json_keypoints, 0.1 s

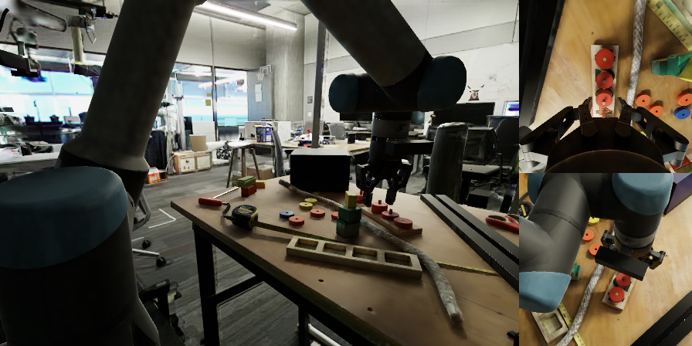R 611 -17 46, 5 10 -99, -89 46 0, 52. Camera -1 -319 250, 61 76 -21, 78 -63 -2
{"arm": {"points": [605.9, -29.0, 165.1, 643.1, -33.6, 45.6, 579.5, -0.7, 46.0]}}

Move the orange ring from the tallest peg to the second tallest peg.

{"arm": {"points": [606.9, -28.2, 168.6, 644.5, -32.8, 49.3, 581.1, -0.2, 49.4]}}
